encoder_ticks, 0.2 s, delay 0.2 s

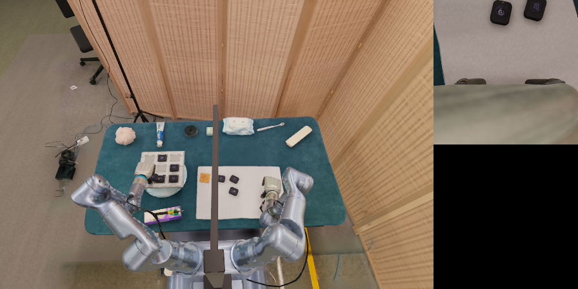R joints 63 -89 -15 -118 -5 100 -12, 337 -251 83, 12 46 -88, 97 -25 0, 54, tips -21 89 126, -35 132 145, -32 80 87, -47 77 77, -62 78 66. L joints -53 -59 10 -111 30 61 28, 407 317 143, 1 -18 -98, 100 -7 2, 40, tips 0 88 123, 17 125 142, 24 77 98, 36 78 78, 52 78 69. Camera -129 -8 1287, 53 -1 -85, -3 -100 -1
2766,1033,1881,700,1988,3183,1909,54,-21,89,126,-35,132,145,-32,80,87,-47,77,77,-62,78,66,1439,1372,2157,786,2390,2747,2367,40,0,88,123,17,125,142,24,77,98,36,78,78,52,78,69

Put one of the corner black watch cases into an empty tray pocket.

2766,1033,1881,700,1988,3183,1909,61,-21,89,125,-35,131,145,-32,80,87,-47,77,77,-62,78,66,1482,1380,2167,856,2458,2699,2311,22,0,88,123,17,125,142,24,77,98,36,78,78,52,78,69
